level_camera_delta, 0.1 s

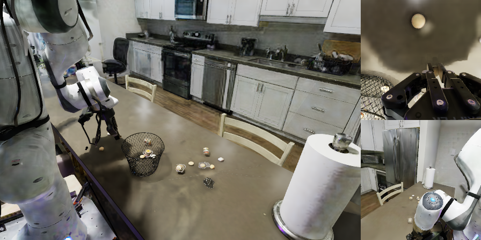R -292 541 826, 26 96 4, -23 2 97, 16. Camera 590, 2 47 88, 100 -4 0

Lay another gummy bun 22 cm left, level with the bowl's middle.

R494516510502494503490
